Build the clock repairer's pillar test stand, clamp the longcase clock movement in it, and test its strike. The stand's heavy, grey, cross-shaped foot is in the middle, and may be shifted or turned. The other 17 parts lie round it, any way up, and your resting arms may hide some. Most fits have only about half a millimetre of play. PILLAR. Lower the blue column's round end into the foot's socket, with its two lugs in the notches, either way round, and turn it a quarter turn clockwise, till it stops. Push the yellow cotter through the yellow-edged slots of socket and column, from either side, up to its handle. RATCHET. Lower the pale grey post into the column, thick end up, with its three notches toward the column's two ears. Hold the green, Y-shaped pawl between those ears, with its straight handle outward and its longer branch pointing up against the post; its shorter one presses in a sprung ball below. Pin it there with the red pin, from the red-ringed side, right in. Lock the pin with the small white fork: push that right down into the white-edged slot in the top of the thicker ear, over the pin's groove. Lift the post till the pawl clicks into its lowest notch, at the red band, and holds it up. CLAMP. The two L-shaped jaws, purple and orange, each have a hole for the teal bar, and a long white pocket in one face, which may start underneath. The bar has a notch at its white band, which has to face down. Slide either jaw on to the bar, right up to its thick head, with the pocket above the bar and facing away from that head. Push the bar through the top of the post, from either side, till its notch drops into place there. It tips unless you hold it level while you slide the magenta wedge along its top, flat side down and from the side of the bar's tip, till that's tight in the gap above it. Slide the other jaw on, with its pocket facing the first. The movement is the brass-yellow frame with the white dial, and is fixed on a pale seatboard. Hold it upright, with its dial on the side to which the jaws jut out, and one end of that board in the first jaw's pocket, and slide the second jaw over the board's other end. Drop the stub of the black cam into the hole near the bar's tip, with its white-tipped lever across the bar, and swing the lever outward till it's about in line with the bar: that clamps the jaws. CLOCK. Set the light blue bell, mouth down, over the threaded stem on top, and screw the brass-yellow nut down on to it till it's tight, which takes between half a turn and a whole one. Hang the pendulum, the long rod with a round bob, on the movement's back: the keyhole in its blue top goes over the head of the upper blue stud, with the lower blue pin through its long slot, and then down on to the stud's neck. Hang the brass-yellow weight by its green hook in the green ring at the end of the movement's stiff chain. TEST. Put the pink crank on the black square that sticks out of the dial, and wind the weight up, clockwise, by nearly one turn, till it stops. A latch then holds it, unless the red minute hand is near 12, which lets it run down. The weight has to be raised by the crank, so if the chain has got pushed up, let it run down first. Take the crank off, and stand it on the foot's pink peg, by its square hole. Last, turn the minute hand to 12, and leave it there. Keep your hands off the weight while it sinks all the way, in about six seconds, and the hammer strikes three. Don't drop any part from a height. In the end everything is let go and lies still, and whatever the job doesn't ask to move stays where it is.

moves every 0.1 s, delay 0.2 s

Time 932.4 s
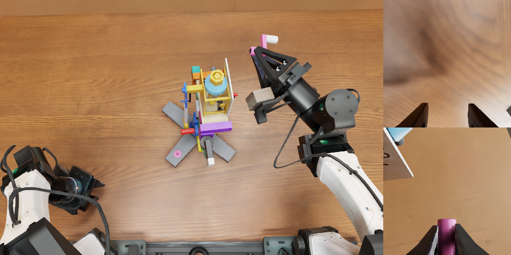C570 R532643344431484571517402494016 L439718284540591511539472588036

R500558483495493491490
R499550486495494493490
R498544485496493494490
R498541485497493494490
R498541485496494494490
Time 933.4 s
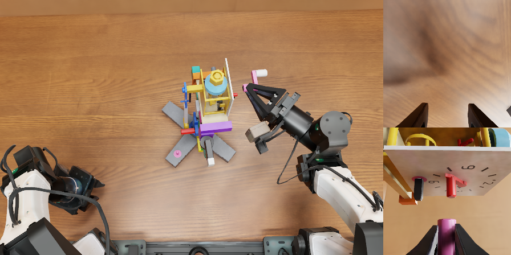C570 R531662333422494562504400495016 L439718284540591511539472588036

R493521496495499499490
R492521496495499499490
R490521496495499499490
R493520497495500499490
R497520498495500499490
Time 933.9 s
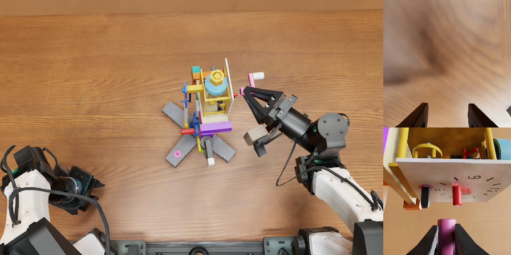C570 R529663332420494560504400495016 L439718284540591511539472588036

R499520499495501499490
R499520499495500499490
R499520498495500499490
R499520498495500499490
R499516499496500499490
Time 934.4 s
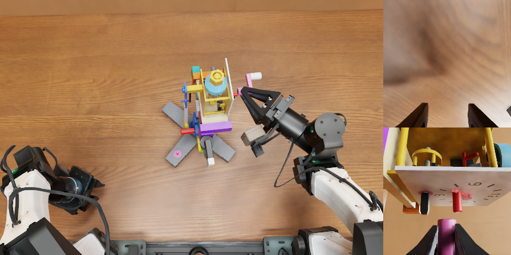C570 R528663332420494560504400495016 L439718284540591511539472588036

R499509500
R500504500
hold
hold
hold
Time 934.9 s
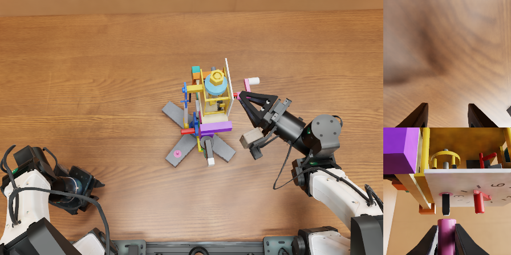C570 R528668332420497560503400499016 L439718284540591511539472588036

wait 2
R498500499
R497499499
R496499499
R495499499
R495499499
R495499500
R496499499
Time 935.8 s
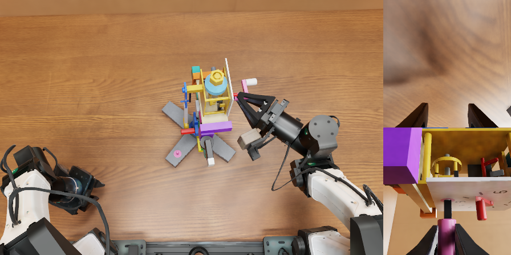C570 R526668331420498560503400499016 L439718284540591511539472588036

R498499499
R498499499
R498499499
R498499499
R498499498
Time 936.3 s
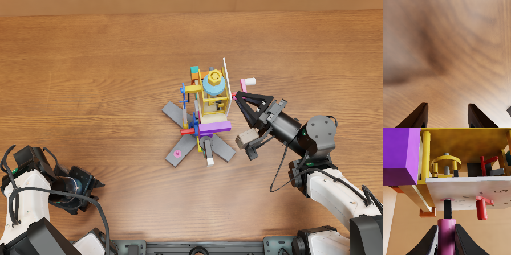C570 R525668331421497561503400499016 L439718284540591511539472588036

R499499498
hold
hold
hold
hold
hold
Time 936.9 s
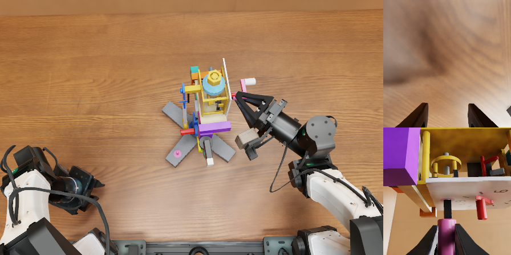C570 R525668331421498561503400499016 L439718284540591511539472588036

R499500500
R498500500
R498500499
R498499499500499499490
R497499499
R497498499
R497498499
R497498499
